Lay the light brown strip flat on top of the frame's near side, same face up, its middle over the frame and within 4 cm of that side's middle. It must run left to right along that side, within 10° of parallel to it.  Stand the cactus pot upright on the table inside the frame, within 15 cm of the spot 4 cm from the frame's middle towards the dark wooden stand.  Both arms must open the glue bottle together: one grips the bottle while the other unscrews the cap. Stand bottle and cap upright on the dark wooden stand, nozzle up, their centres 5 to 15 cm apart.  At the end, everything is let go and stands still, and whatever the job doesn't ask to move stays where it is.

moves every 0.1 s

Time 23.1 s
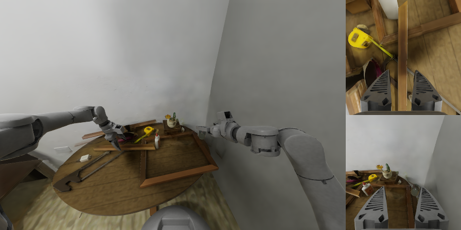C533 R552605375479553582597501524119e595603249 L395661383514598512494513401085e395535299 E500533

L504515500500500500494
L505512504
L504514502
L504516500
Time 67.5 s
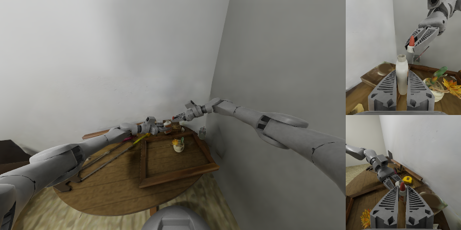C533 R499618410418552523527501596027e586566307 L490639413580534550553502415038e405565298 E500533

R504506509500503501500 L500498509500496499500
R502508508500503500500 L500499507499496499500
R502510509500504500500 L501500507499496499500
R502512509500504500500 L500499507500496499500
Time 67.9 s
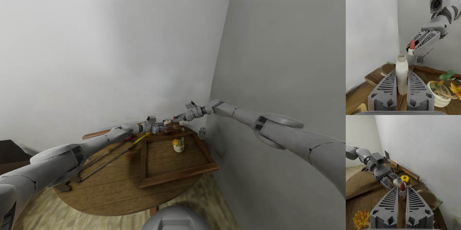C533 R500621414419552527532501595027e584567308 L490639417577534555557502418038e405565298 E500533

R503512509500504500500 L500500507500495499500
R502511509500504500500 L500500506499495499500
R502511509500504500500 L500501506499496500500
R502511509500504501500 L500500507499496500500
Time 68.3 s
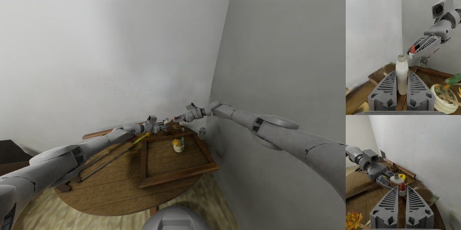C533 R502625419421552532538501592027e582569308 L490639420573534559562502422038e405566298 E500533

R501509508500504501500 L500500506499496499500
R501510508500505500500 L501499506499495499500
R501511508500505500500 L501501506499495499500
R502513507500505500500 L500500506500495499500
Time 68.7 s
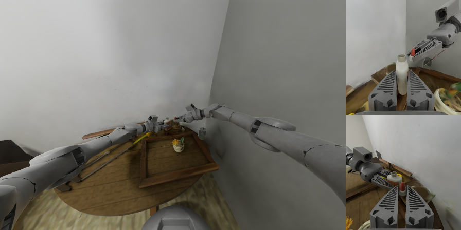C533 R503628423423552538545501589027e581570307 L490639423569534564568502426038e405567297 E500533

R502513508500506500500 L500501506500494500500
R502514508499506500500 L501501506499495500500
R503514508499506500500 L500501506499495499500
R501511505499504500500 L500500505499496499500
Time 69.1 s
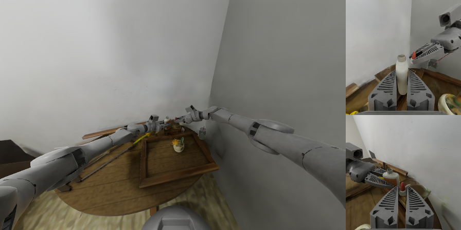C533 R504632427427552544552501585027e580572306 L490639426564534569573503432038e406568297 E500533

R500511504499504500500 L502501504499495499500
R501512507500507500500 L501500507499494499500
R501515507500508500500 L502501507499493499500
R502516506499507500500 L501501508500493499500
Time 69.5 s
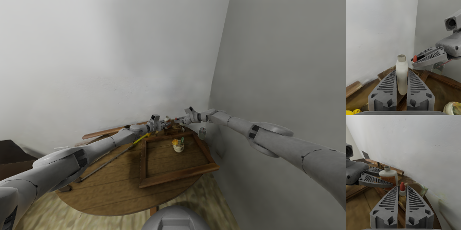C533 R505636431431551552560501580027e580575305 L489639430557534575579502439038e407569297 E500533

R501514505499506500500 L502501505499494499500
R499513505499507500500 L501501507499493500500
R499514506499509500500 L501501509499492500500
R499516505499509500500 L502501509499492499500
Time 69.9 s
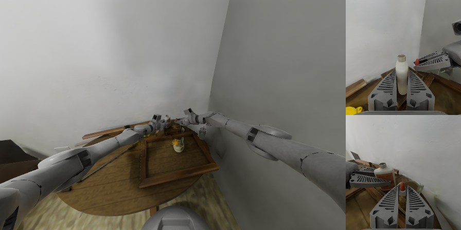C533 R506640435438552559570501572027e579577303 L489639434548534581585503448038e409571297 E500533

R499516504499508500500 L502501508500493499500
R498516503499507500500 L502503506500494499500
R497516502500505500500 L501505506499494499500
R497517501500505500500 L499505507499494500500
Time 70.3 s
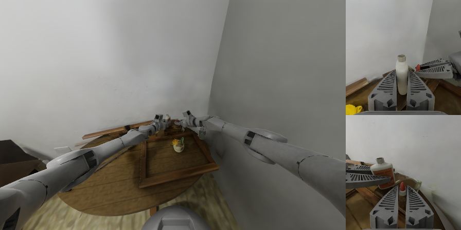C533 R506645438445552565576501565027e576580302 L489639437541533585590502456038e412573298 E500533

R499516503500505501500 L500506506499494500500
R498516503500505501500 L500506506499494499500
R498512502500504500500 L500506504499496499500
R496508499 L499506501
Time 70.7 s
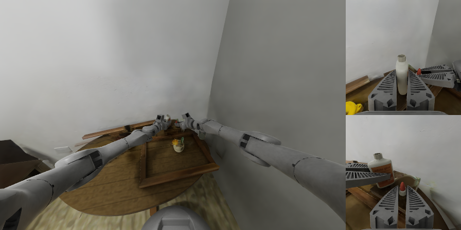C533 R506650439449552568580501560027e573582301 L489641439536534587592502462038e416574299 E500533

R498506499 L499505500
R499505499 L499505500
R498504498 L500504500
R497504498 L500504499
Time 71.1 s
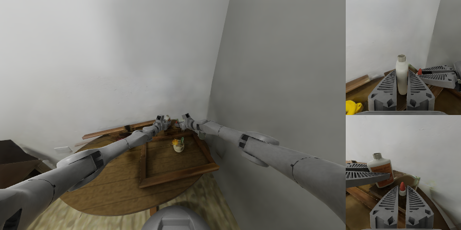C533 R507652439449552569581501559027e571582301 L489642439535534587593501462038e416575300 E500533

R497504498 L500503498
R497503497500499500526 L501503498500500500528
R498502497500499500526 L501502499500500500528
R498502498500499500516 L500503499500500500517
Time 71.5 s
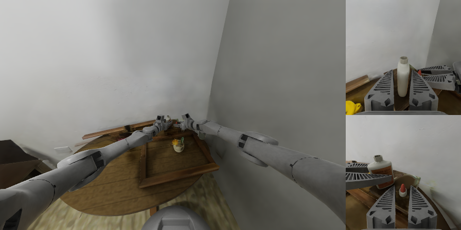C533 R506652439449552568581502559050e571582301 L489642439535533588593501462062e417575300 E500533

R498503498 L499503499
R498502498 L500503498
R499501498 L500502498
L500502499
